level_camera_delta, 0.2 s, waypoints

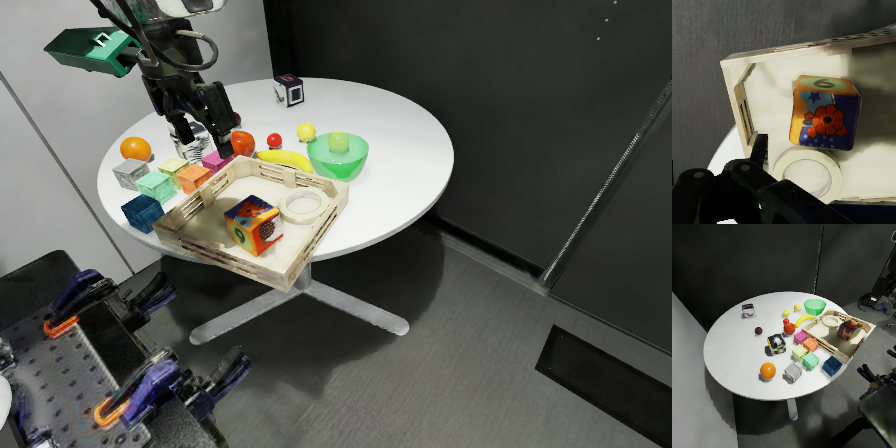R -191 254 436, 10 100 -1, -81 8 58, 88. Camera 490, -1 68 73, 100 1 0

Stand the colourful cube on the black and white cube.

R521539528501504506500
